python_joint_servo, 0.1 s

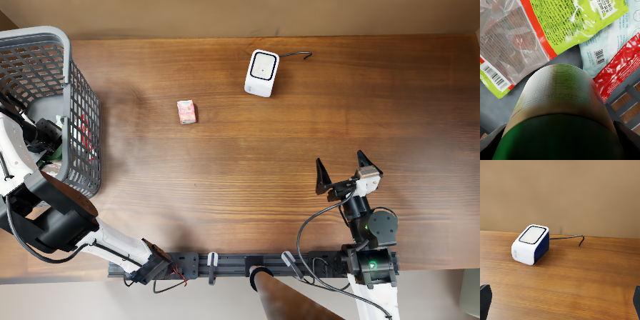R joints 5 2 1 -1 -6 1, 244 -212 192, 98 18 -4, 18 -98 -3, 104. L joints 42 111 98 -70 0 -13, 296 518 142, 10 9 -99, 80 -59 3, 67. Camera 26 33 893, 30 0 -95, -1 -100 0
right.servo_j([0.084, 0.033, 0.020, -0.020, -0.107, 0.025])
right.gripper.move(0.104)
left.servo_j([0.729, 1.945, 1.709, -1.215, -0.007, -0.218])
left.gripper.move(0.067)

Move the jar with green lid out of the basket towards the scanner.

left.servo_j([0.744, 1.832, 1.723, -1.217, 0.003, -0.210])
left.gripper.move(0.062)
